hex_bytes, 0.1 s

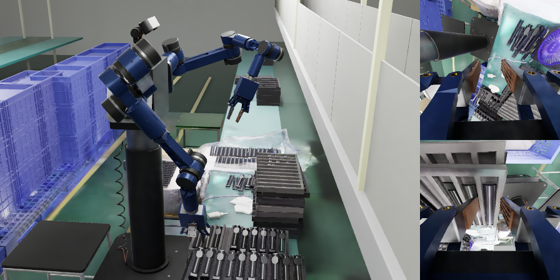R -45 848 1340, 7 88 47, -99 0 15, 37. L 103 586 1890, -39 91 -12, 90 40 19, 35. Camera 928, 0 34 94, 100 0 0

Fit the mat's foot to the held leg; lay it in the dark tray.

80A7F58018028037F672B800800800800800800869
